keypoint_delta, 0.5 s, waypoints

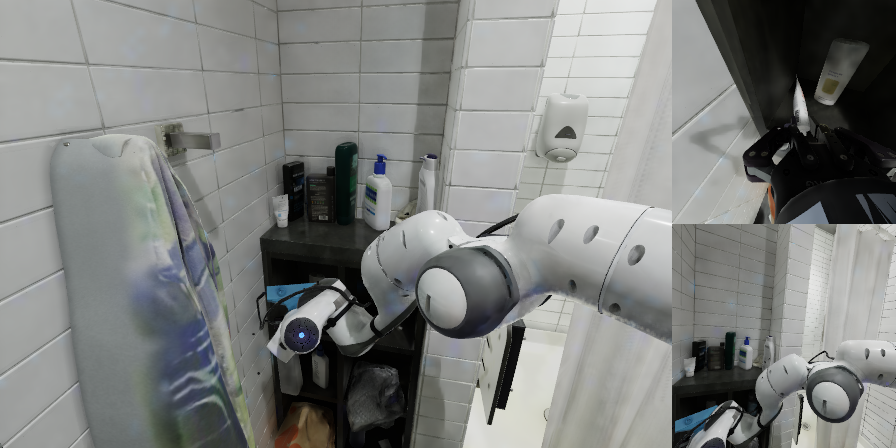R -110 638 818, -13 53 84, 99 1 14, 29. Camera 663, 0 38 92, 100 0 0

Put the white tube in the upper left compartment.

R498492504478500496526500502
